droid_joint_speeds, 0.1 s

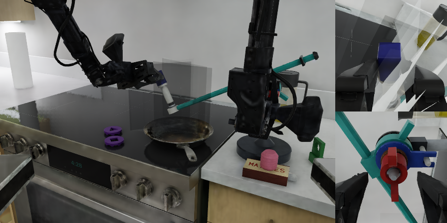R joints 36 43 45 61 -90 89, 400 -229 202, 90 -44 0, 0 0 -100, 56. L joints -14 51 -4 46 -49 -55, 602 35 194, 68 -71 -15, -60 -67 45, 24. Camera -290 7 397, 94 0 -33, 0 -100 0

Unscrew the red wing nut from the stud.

[0.00, 0.00, 0.00, 0.00, 0.00, 0.00, 0.27, 0.01, -0.02, -0.01, 0.03, 0.01, -0.03, 0.86]
